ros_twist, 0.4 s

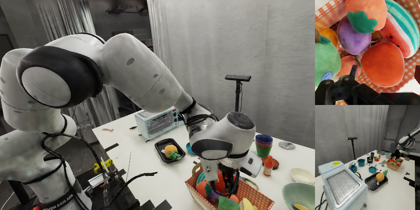R 537 -297 114, 17 26 -95, 57 76 31, 88. Camera 121 -551 636, 51 80 -33, 80 -58 -16

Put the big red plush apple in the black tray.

twist: {linear: {x: 0.008, y: 0.014, z: -0.050}, angular: {x: 0.00, y: -0.01, z: 0.00}}
gripper: {position: 0.088}
